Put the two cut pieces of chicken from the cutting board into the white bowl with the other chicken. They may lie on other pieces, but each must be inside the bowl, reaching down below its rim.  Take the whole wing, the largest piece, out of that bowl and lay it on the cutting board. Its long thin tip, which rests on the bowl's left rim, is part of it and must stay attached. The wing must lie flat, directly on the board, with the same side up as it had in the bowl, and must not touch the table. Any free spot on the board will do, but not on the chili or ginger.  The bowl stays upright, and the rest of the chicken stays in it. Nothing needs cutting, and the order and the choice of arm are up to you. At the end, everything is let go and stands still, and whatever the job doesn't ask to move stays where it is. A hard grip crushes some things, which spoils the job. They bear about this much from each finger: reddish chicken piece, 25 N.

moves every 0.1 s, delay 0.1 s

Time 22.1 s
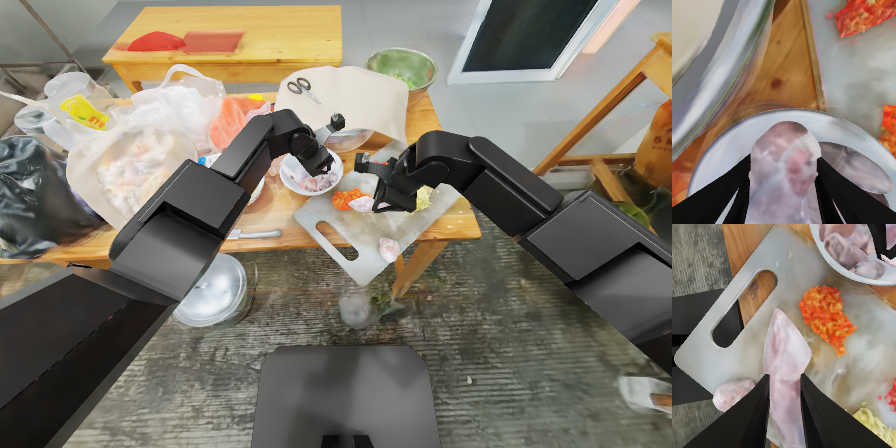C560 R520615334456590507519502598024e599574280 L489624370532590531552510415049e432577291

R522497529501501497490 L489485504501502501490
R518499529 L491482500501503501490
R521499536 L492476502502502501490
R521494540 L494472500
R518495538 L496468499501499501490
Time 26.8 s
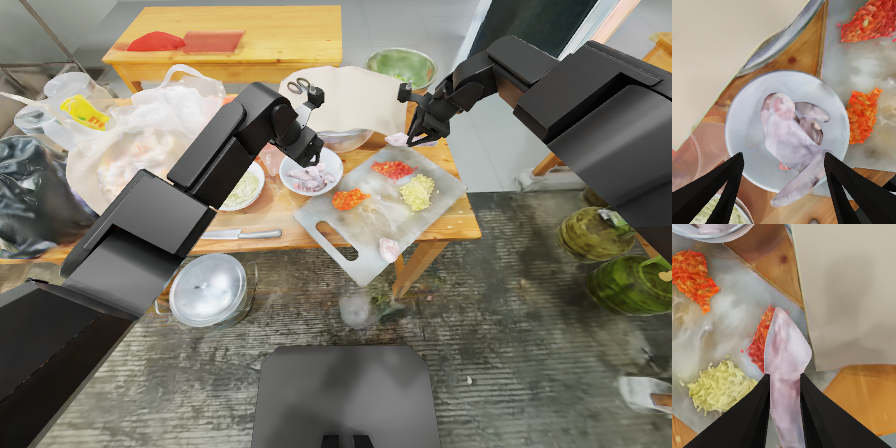C560 R543611376457590509518499598023e584542308 L481609361523593529578500438068e421577286

L507511514491485495500e514493513
L503512512492486498500
L505517508492486497500
L510517504492489496500
L506513502493491497500e509497507
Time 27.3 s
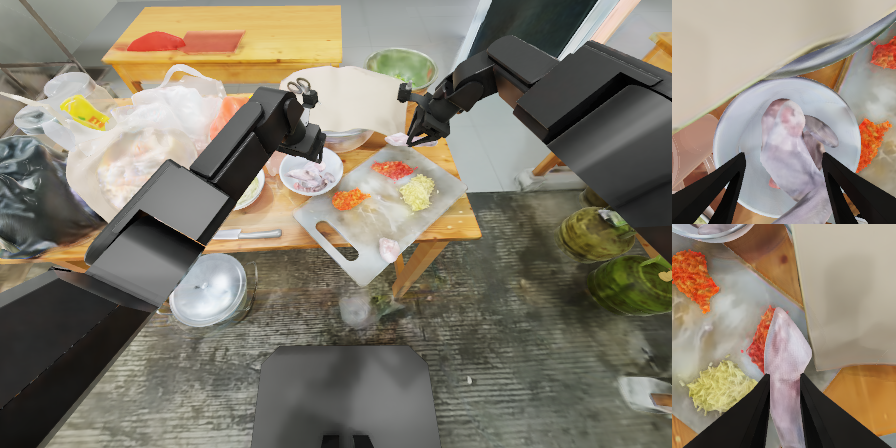C560 R543611376457590509518499598023e584542308 L482615366522595523591489459066e427576289

L503510503496495498500e502494506
L502507503
L499507504
L499509503
L500507501
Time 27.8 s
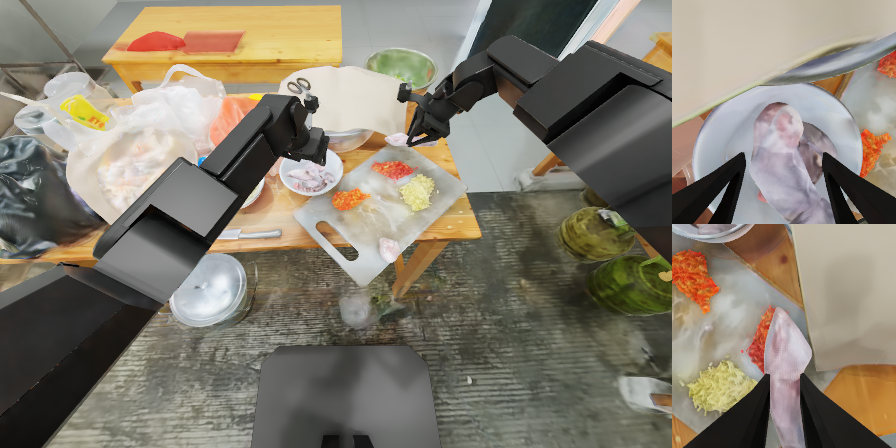C560 R543611376457590509518499598023e584542308 L483618366523595521592486464066e428576290

L500505501e497493505
L499505503e495491506
L492503505
L491500505
L496500503
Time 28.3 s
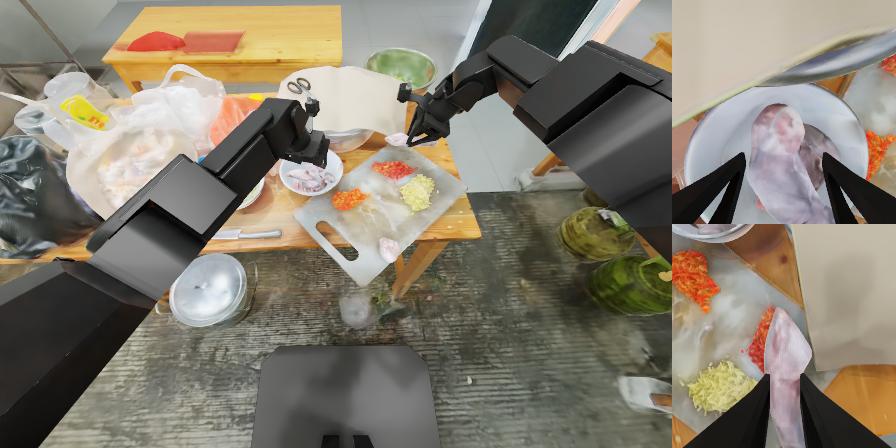C560 R543611376457590509518499598023e584542308 L483620366523595521592486463066e427574292

L498500502
L498500503
L498500503
L498500502
hold
hold
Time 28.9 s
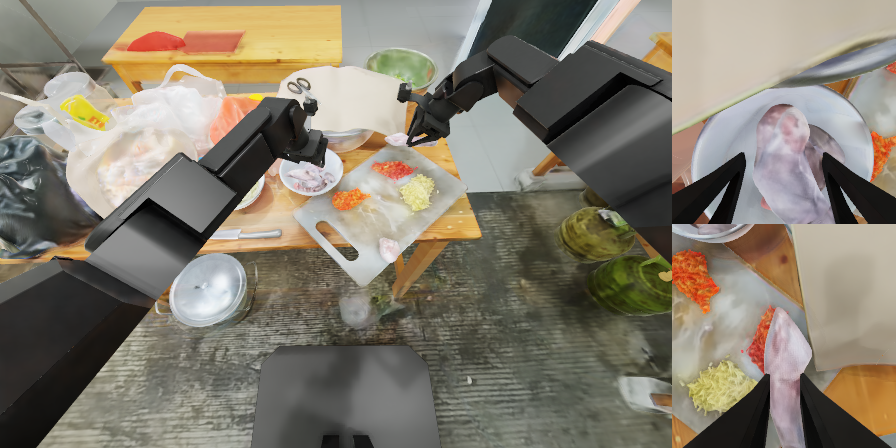C560 R543611376457590509518499598023e584542308 L482621367522595521592486464066e427573292

hold
L502503500500499500500
L503505500500497500500
L504507499500497500500
L504509498
L506511496
L507509496e501499502
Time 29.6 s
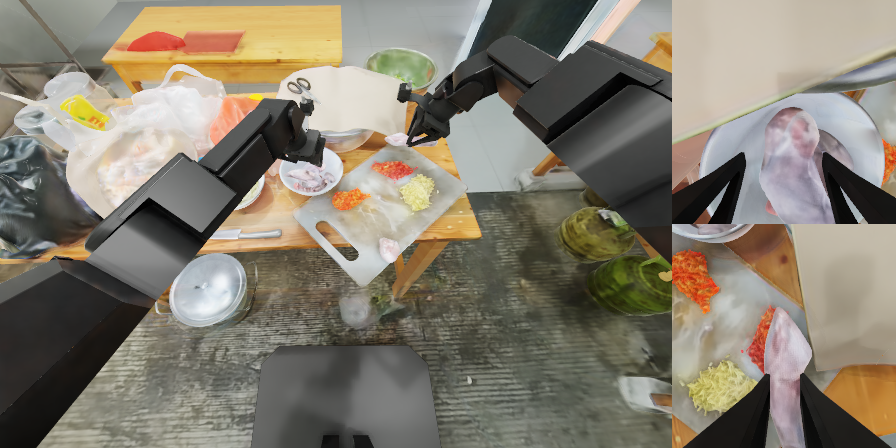C560 R543611376457590509518499598023e584542308 L480622368521595523594487468066e427573292

L507510496e501498502
L504512496
L501507500
L501507499
L502507498
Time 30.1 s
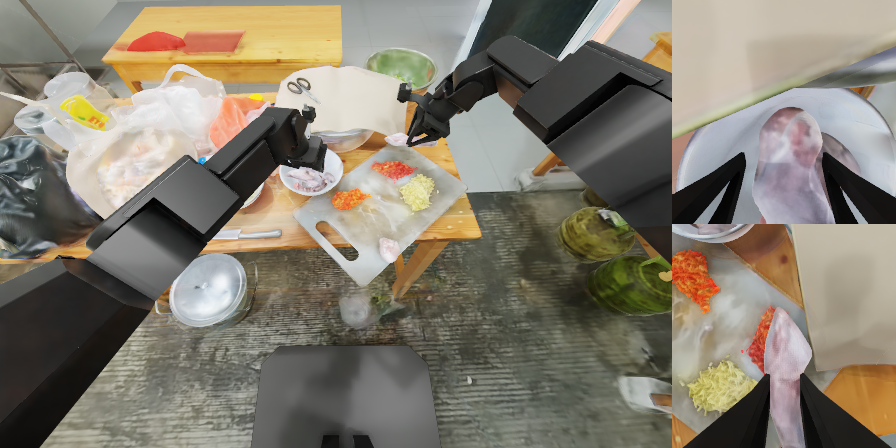C560 R543611376457590509518499598023e584542308 L481626368521595522594486468066e428573292

L501508498
L501508499
L501506498
L503504498
L503503498
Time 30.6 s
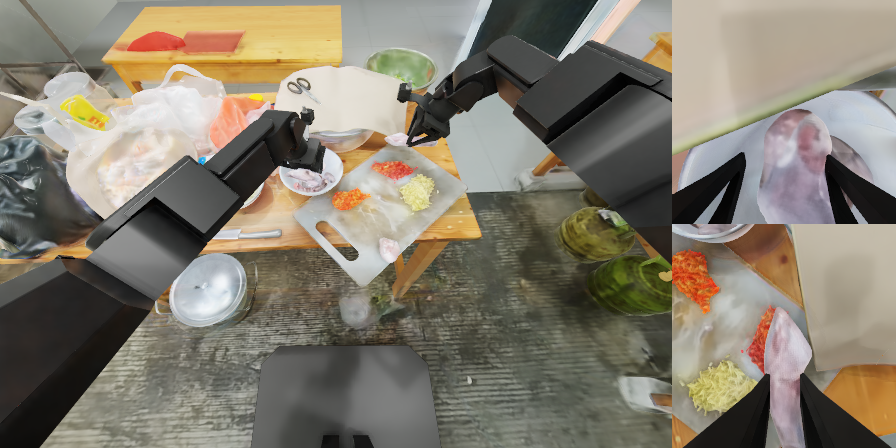C560 R543611376457590509518499598023e584542308 L480628368521595522594487468066e428573292

L503503498
L504502498
L504502498
L504502498
L504502498
L503502498
L502501498
L502500499
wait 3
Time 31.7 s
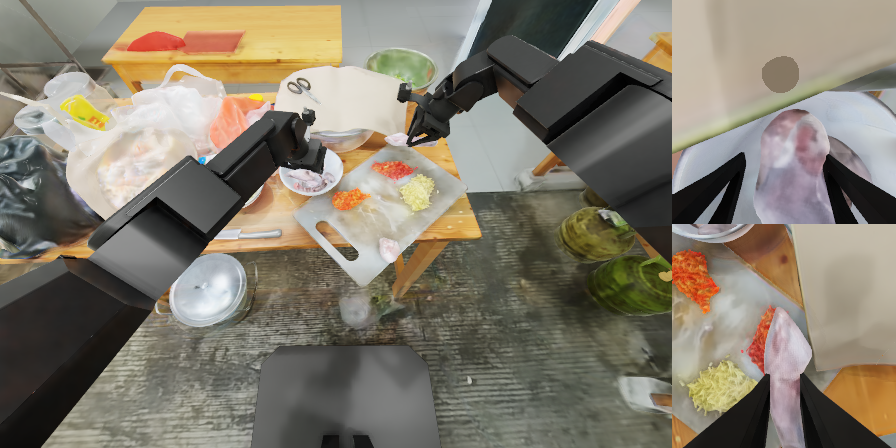C560 R543611376457590509518499598023e584542308 L481628368521595522594487468066e428573292

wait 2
L503500499
L505500498
L505500498
L503499500
L501498500
hold
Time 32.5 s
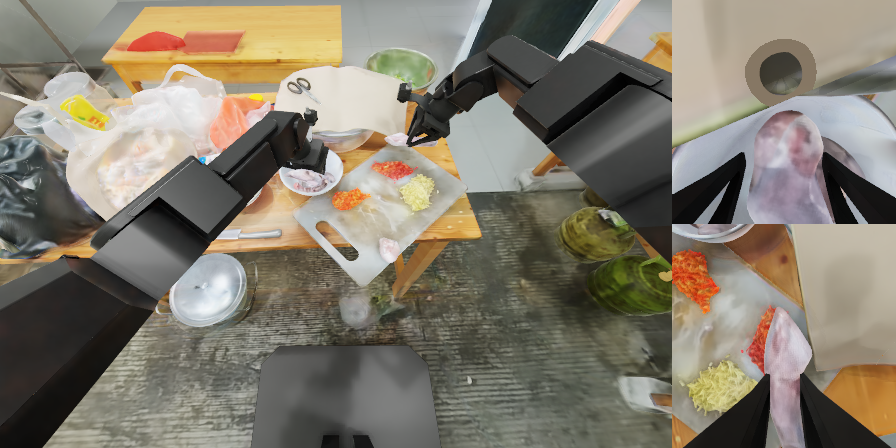C560 R543611376457590509518499598023e584542308 L482628368521595522594486468066e429573292

hold
L501498501501500500491
L500498501501500500491
L500499500500500500482
L500500500500500500482
L499500500500500500482
L499500500500500500482
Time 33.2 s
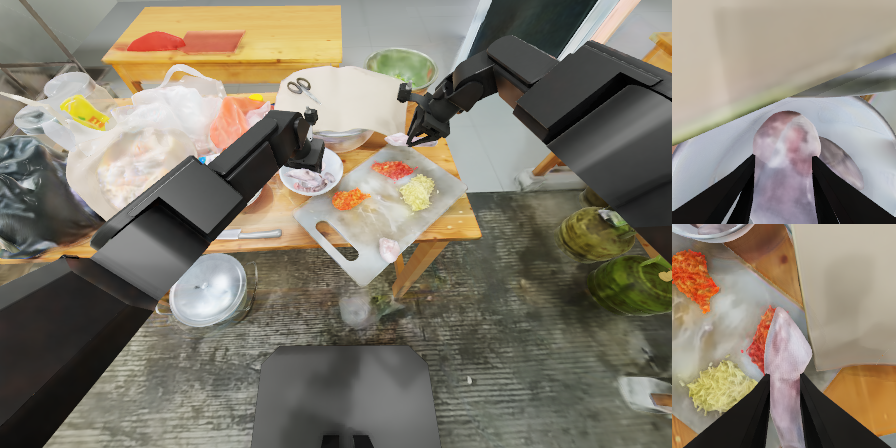C560 R543611376457590509518499598023e584542308 L483627368522595522594486467043e429573292

L499500500500500500482
L499500500500500500491
L499500500500500500491
L497493502500500500491
L494486503
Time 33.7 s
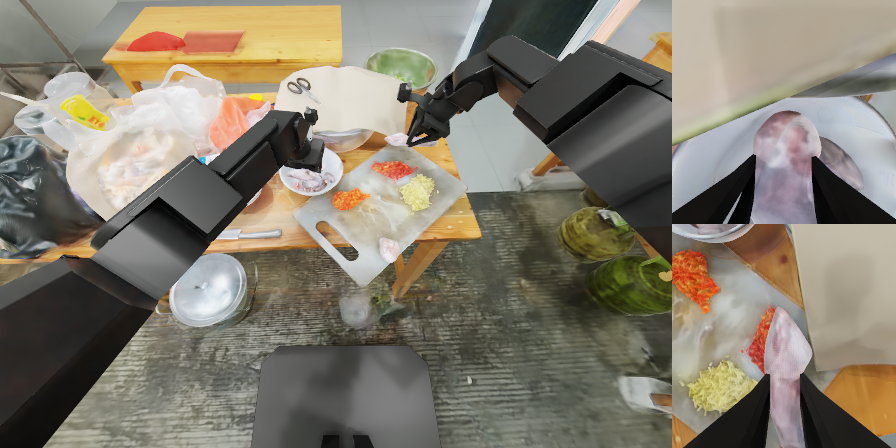C560 R543611376457590509518499598023e584542308 L483627368521595521593486467042e429573292

L496482502
L496479502
L495471501502501500490
L495463500504502499490
L502459496507507499490e479486502
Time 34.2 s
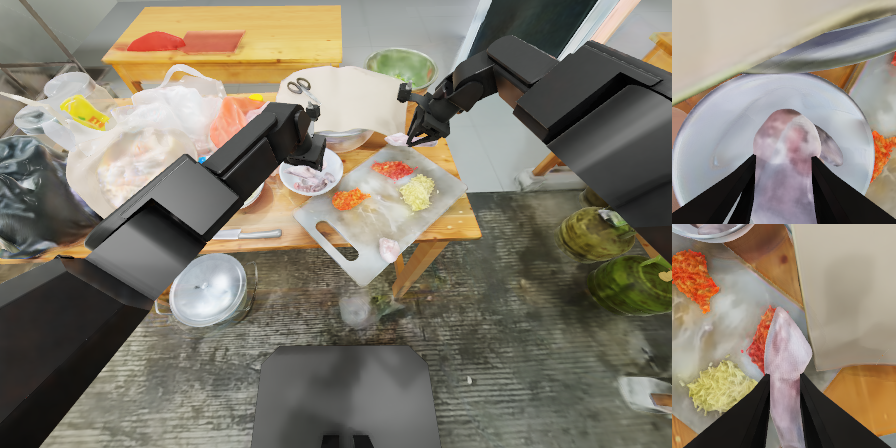C560 R543611376457590509518499598023e584542308 L484619364521596520592487464042e426572292

L508459491508511499490e479485502
L517473487509514501490
L527487483508513499490
L528497481505511499490
L528499481505511499490e501499501
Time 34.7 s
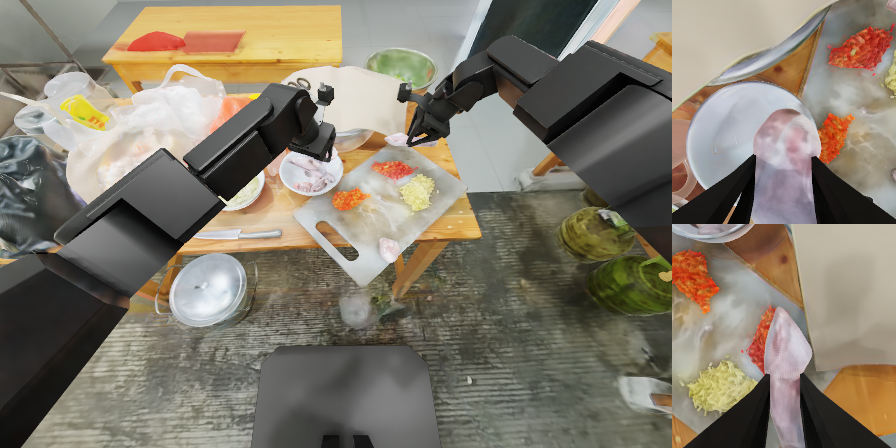C560 R543611376457590509518499598023e584542308 L492607359527592527584491447042e422569293

L530506477505513500490e502500501
L525505479504512501490
L525502483505511499490
L529506481506513499490
L530508478504512499490
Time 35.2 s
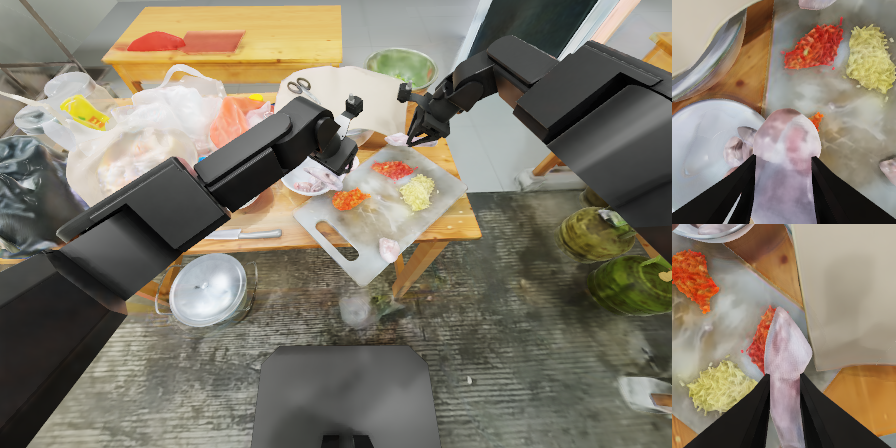C560 R543611376457590509518499598023e584542308 L503608352532590530573497432042e423570293

L532509477503512499490
L532509479505513499490
L528509480504511500490
L528515479503511500490
L528517481504512499490
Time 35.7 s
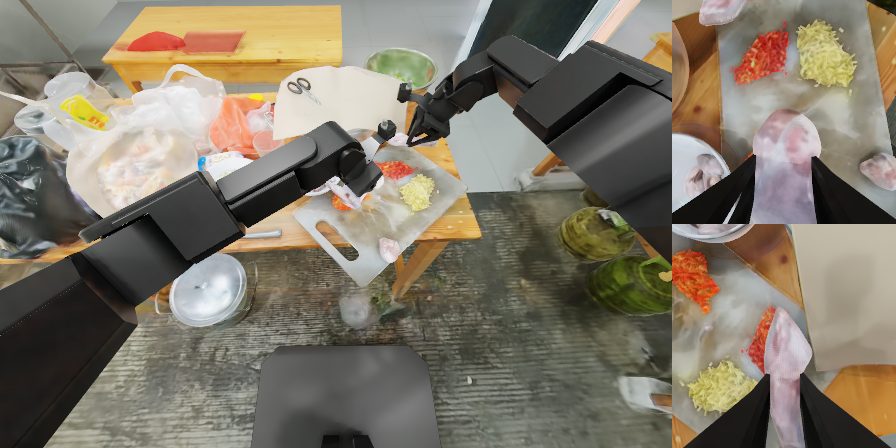C560 R543611376457590509518499598023e584542308 L518612343540586531556505417042e428573293

L524519482503511500490
L515523488501506500490
L507525494
L503524496499500502490
L504521495499501501490
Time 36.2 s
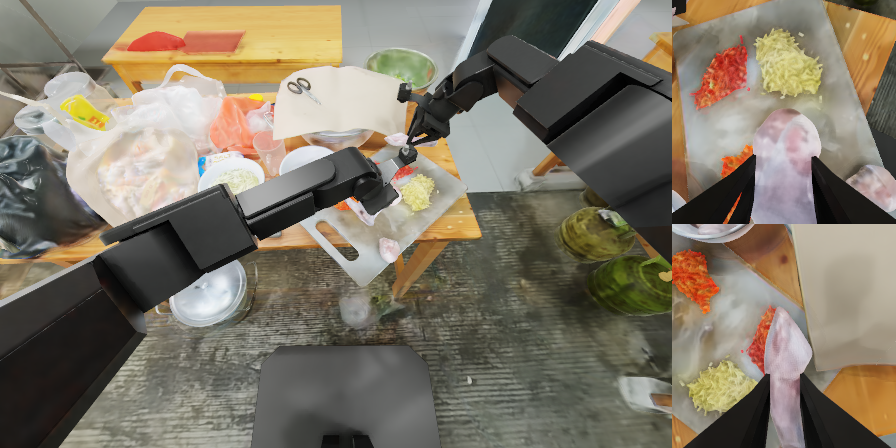C560 R543611376457590509518499598023e584542308 L525620338544584531546508412042e432575292

L504515497
L500514499
L498513500
L497514500
L497514500
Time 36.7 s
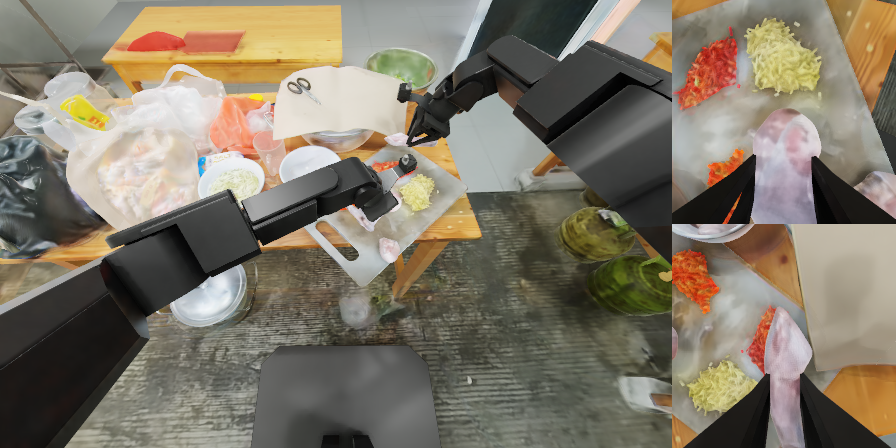C560 R543611376457590509518499598023e584542308 L526624337545584531545508411042e433576292

L496514500
L496512500
L497509500
L497508500
L498507499
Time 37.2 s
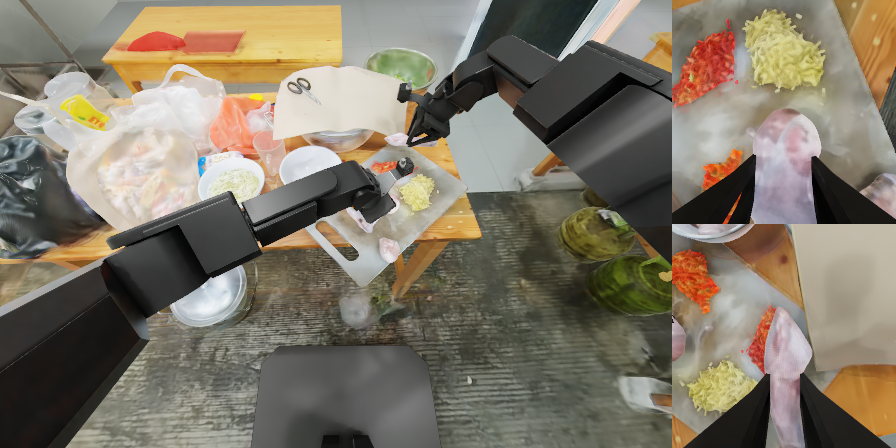C560 R543611376457590509518499598023e584542308 L526626338545584530545508411042e433576291

L498507499
L498507499
L498507499
L499505499
L500502499
hold
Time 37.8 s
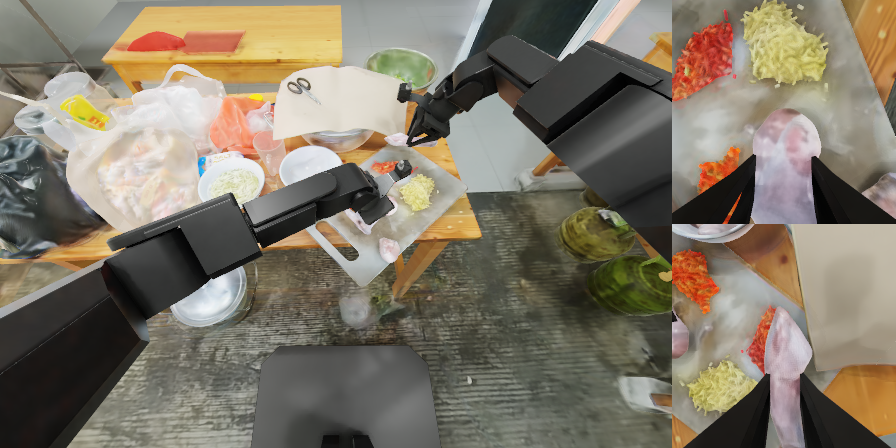C560 R543611376457590509518499598023e584542308 L525627338544585530546508411042e433577291

hold
L502502498
L503504495
L503506495
L502506496
L501504499
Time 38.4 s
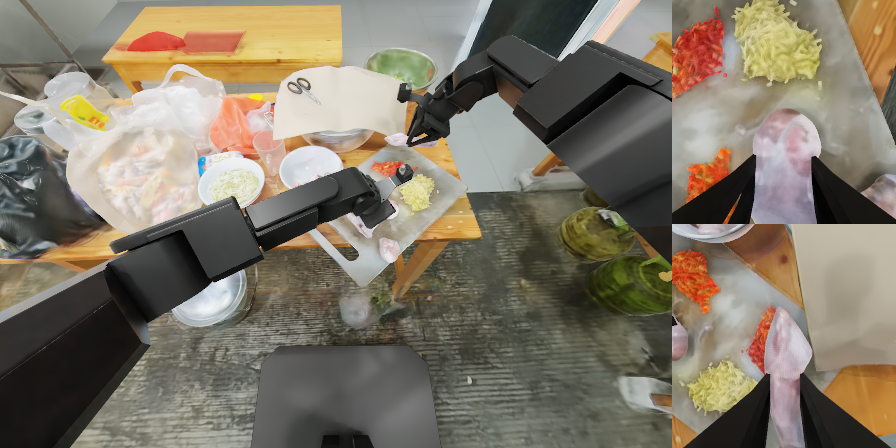C560 R543611376457590509518499598023e584542308 L526629336544585529545507411042e433578290

L500503500
L500502500500500500526
L500501500500500500526
L500500500500500501519
hold
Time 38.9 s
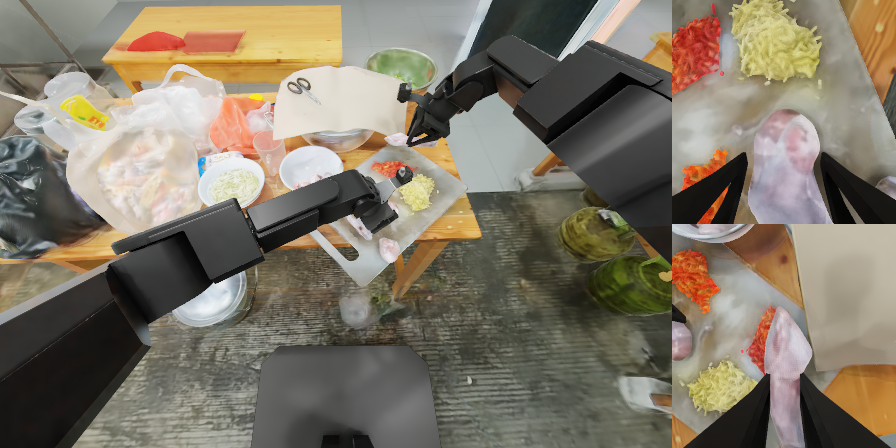C560 R543611376457590509518499598023e584542308 L526630336545584530545508411066e434578290

hold
hold
hold
L498487502
L496474503
L499467503501498498500
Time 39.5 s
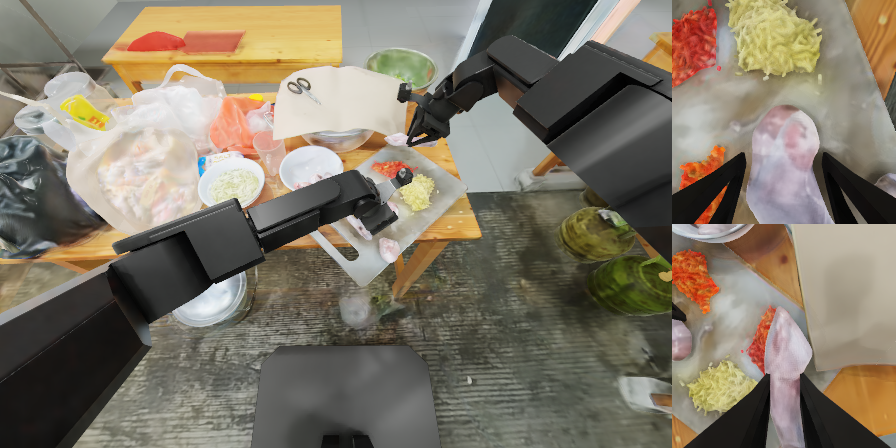C560 R543611376457590509518499598023e584542308 L526630334542587527545507411066e434578290

L501462504501496497500
L499468503499490499500
L501474498498485499500
L506482489497484499500
L513486480496485498500
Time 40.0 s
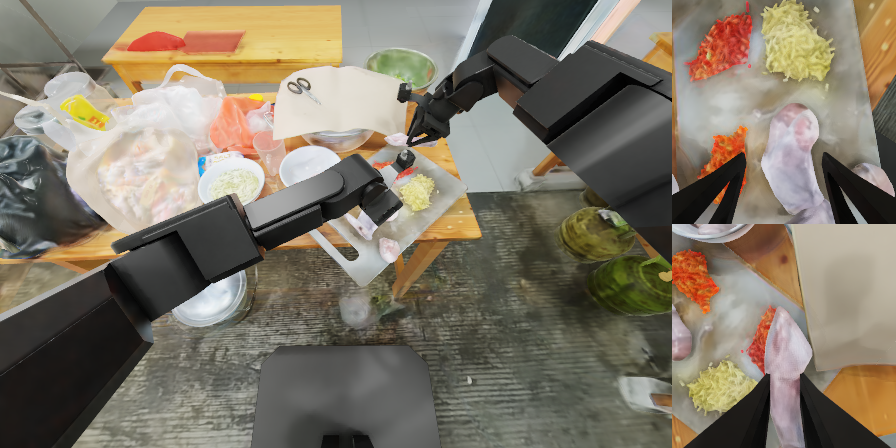C560 R543611376457590509518499598023e584542308 L523619335532589534563507423066e436579289

L514494475495485497500
L509496478495485498500
L506496481495485499500
L507495482495484499500
L508496480495484499500
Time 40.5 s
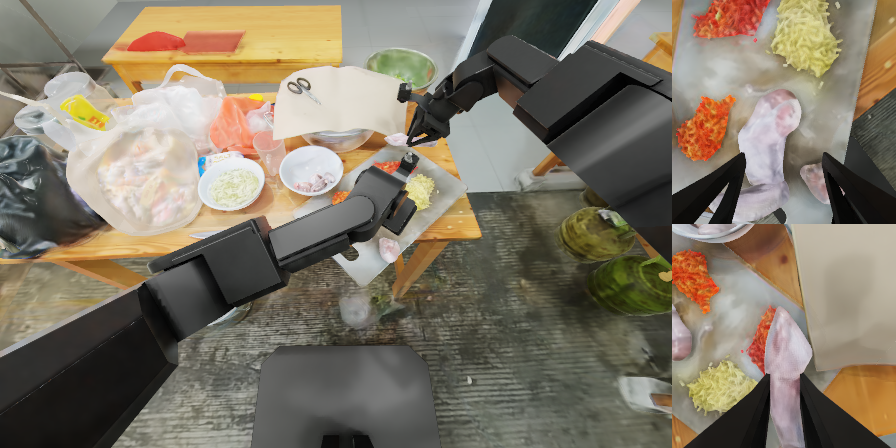C560 R543611376457590509518499598023e584542308 L525619327521592534582503443066e444585286

L509497479495485499500e518500502
L508499478494486499500e517495507
L506498481495487501500
L506493489498486501500
L506492494500490502500e518461538
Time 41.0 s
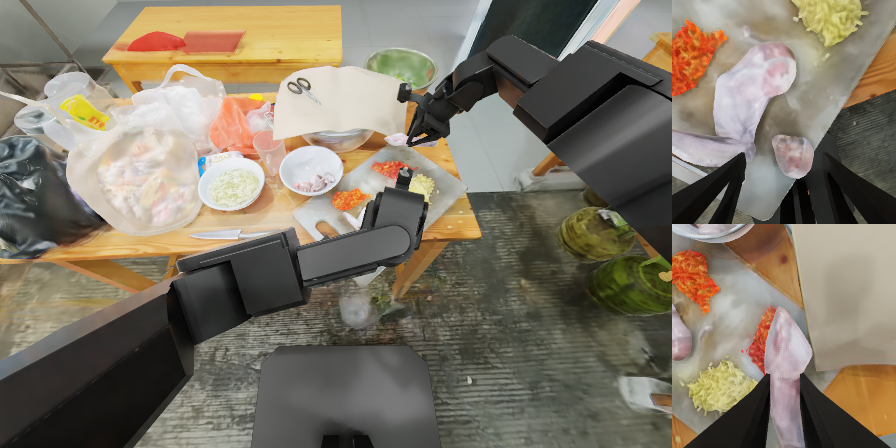C560 R543611376457590509518499598023e584542308 L527621315510596527596497473066e452585286

L504492498501493503500
L502497495499495502500
L502499495499496501500
L500498496499496501500
L501497497500495501500
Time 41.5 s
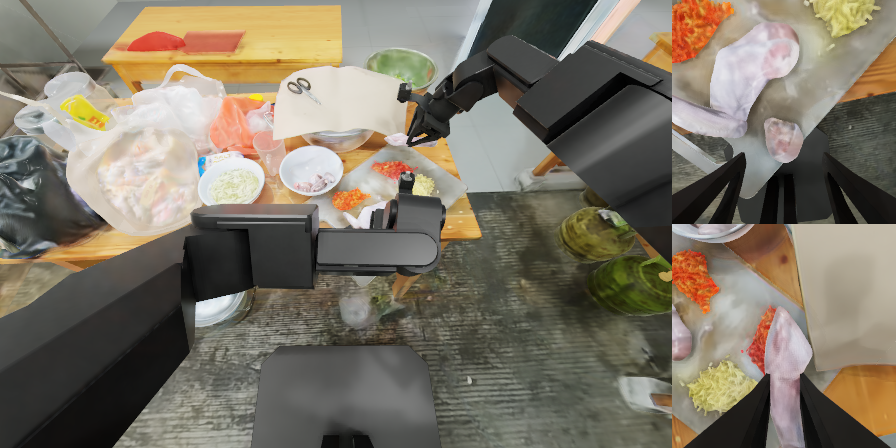C560 R543611376457590509518499598023e584542308 L528620311504597525599499486066e459574296

L502499498500496501500
L502497499
L500497500
R499498499 L499495501
R498498500 L500496501
